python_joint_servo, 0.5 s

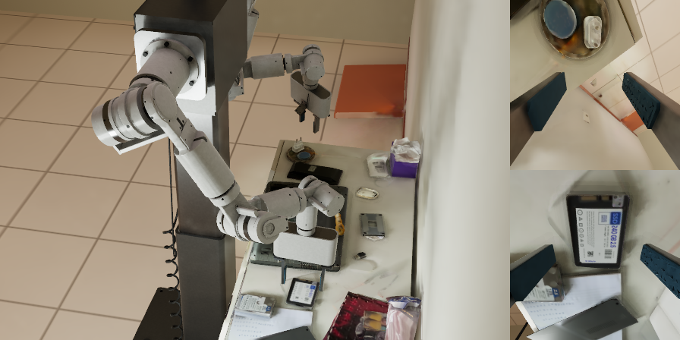R joints -61 95 31 -57 22 79 -37, 298 -106 53, -1 0 -100, 100 -3 -1, 94. L joints -75 -94 76 -113 14 95 142, 190 602 106, -3 25 -97, -81 56 16, 59. Torso joints 414. Base. Camera 508 -1558 1453, -19 79 -58, 97 23 0
right.servo_j([-1.067, 1.666, 0.550, -0.999, 0.392, 1.377, -0.648])
right.gripper.move(0.094)
left.servo_j([-1.304, -1.643, 1.322, -1.977, 0.251, 1.660, 2.474])
left.gripper.move(0.059)
torso.move(0.414)
base.move(0.000, 0.000, 0.000)

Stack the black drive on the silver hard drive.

right.servo_j([-1.071, 1.708, 0.567, -0.866, 0.371, 1.282, -0.686])
left.gripper.move(0.060)
